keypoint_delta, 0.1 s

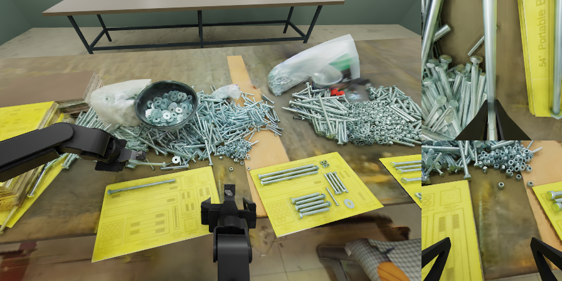R 44 502 148, 3 64 76, 100 -2 -2, 99. L -307 490 278, -4 97 23, -6 23 -97, 9. Camera 557, -1 80 60, 100 1 0

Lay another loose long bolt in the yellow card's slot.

L513499471508498505505503488
